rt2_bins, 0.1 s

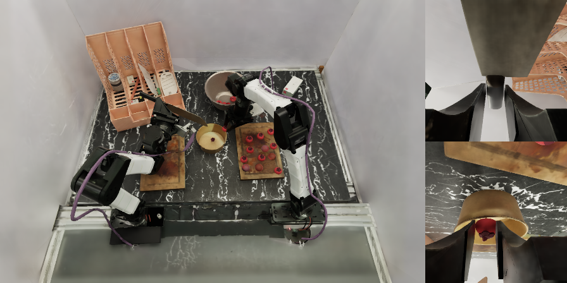R 356 -63 82, -8 9 -99, -95 -30 5, 26. L 382 209 224, 99 -16 4, 9 31 -95, 22. Camera -203 23 971, 48 -1 -88, -4 -100 -1

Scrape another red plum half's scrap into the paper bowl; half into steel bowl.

0 127 134 128 130 128 127 188 128 128 128 128 128 128 255
